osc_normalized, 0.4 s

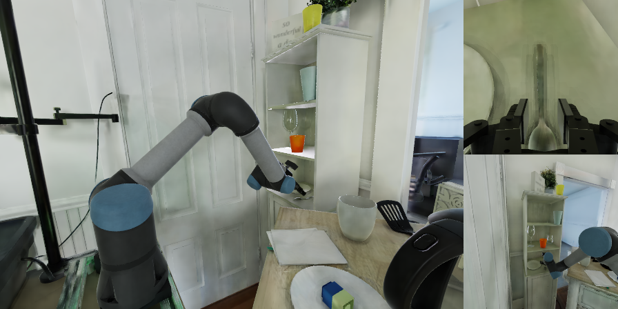R 793 146 48, 64 -32 -70, -45 -89 0, 26. Camera 7 -458 434, 51 84 -18, 85 -53 -4

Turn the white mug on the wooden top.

[-0.081, 0.040, 0.015, -0.004, -0.004, 0.010, 0.39]
